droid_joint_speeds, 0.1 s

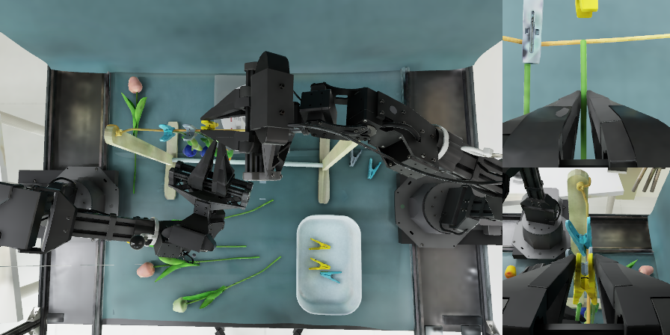R joints -19 3 -27 23 49 -27, 115 54 498, 2 93 -38, 100 0 5, 13. L joints -10 12 22 121 105 -125, 103 60 378, 80 -21 56, -28 -96 4, 3. Camera 7 -20 975, 10 4 -99, 1 -100 -3

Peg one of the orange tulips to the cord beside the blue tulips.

[0.01, 0.01, 0.00, -0.02, 0.00, 0.03, 0.84, 0.00, 0.02, -0.01, 0.00, 0.00, 0.00, 1.00]
